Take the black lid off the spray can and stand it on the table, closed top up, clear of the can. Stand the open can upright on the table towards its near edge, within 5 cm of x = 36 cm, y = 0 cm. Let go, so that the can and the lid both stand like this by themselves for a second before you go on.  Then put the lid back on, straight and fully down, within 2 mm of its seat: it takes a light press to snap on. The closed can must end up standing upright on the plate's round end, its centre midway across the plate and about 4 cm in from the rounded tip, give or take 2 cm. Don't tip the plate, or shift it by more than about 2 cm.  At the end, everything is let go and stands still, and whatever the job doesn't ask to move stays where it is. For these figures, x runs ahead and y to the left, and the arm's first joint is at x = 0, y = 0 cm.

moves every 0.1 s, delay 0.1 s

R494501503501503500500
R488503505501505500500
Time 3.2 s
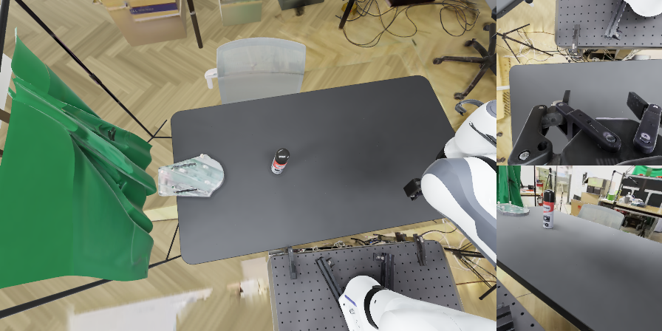C572 R630657278528593477404526487088e603556180

R476506511503511501500
R465508516504515501500
R458510522505518501500
R454510525506520501500
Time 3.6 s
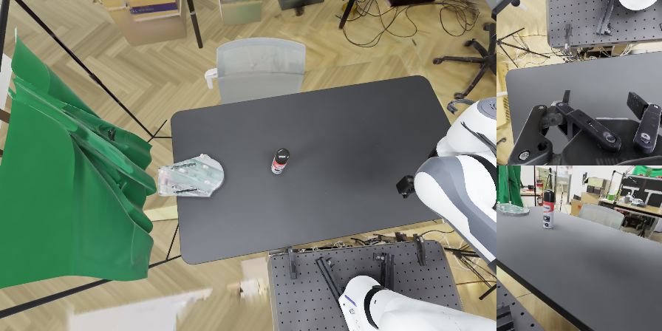C572 R625659279526594476403526497088e602556181

R466508521504515501500
R466508521504515501500
R463508522505517501500
R470506518504514501500
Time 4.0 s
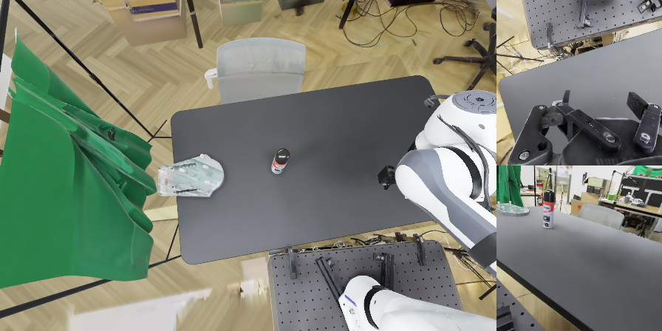C572 R614662284522595477404525513088e602555187

R466507519504515501500
R462508521505517502500
R469506518504514502500
R466507519504515501500
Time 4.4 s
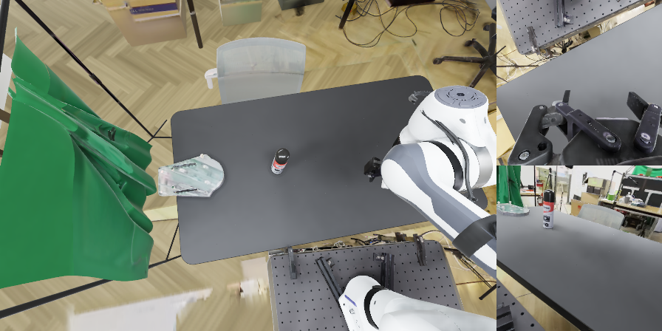C572 R605664288518596478407524528088e601554192

R462508521505518501500
R468506517504514501500
R465507519504515502500
R461508520504517502500
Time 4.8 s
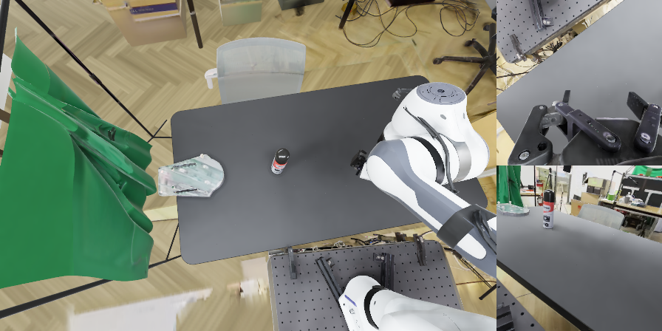C572 R596666293515597480412522541088e600554196

R469506517504514502500
R465508519504515502500
R461509520504517502500
R468506517503514502500
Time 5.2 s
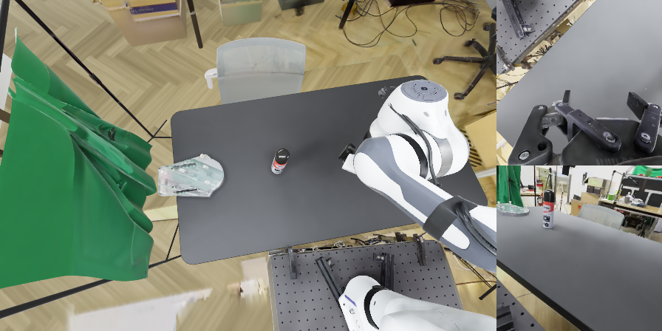C572 R587669297511598482418519554088e599554200

R464507518504515501500
R461508520504518502500
R468507516504515502500
R464508518504515502500
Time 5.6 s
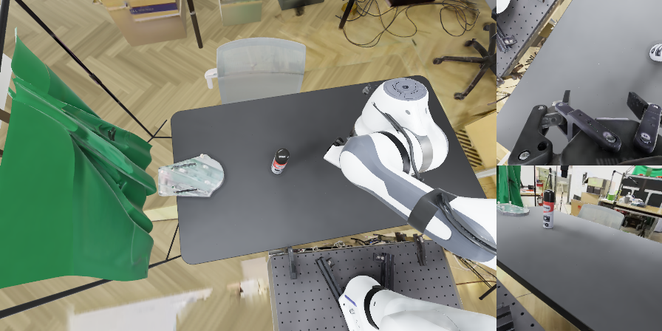C572 R578671301509599485427516567088e598554205

R461509520504517502500
R467506516503514502500
R463508517503515502500
R460509519504518502500
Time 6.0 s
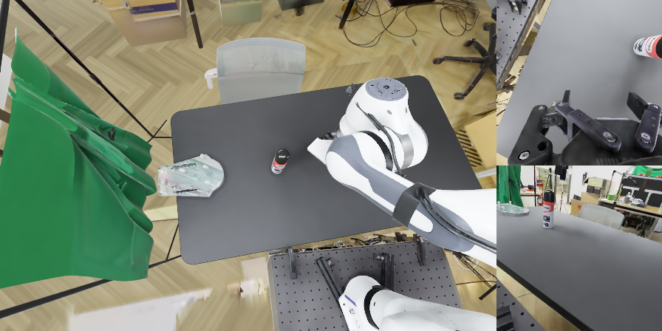C572 R569673306507599488437513576088e597555210

R467507516503514502500
R464508517503515502500
R461508520504517502500
R469506517503514502500
